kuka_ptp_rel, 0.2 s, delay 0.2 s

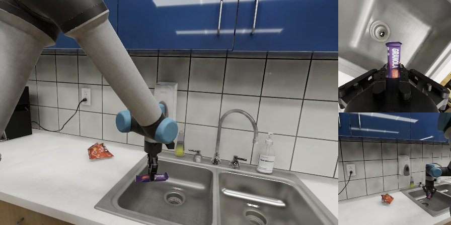R joints -208 -67 117 -139 -90 32, 517 -124 55, -1 1 -100, -87 -49 0, 28. Camera -92 -344 435, 95 25 -16, 26 -96 6

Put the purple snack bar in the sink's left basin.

PTP_REL {A1 0.10, A2 0.06, A3 -0.06, A4 -0.01, A5 0.01, A6 0.08}
GRIP(0.0)
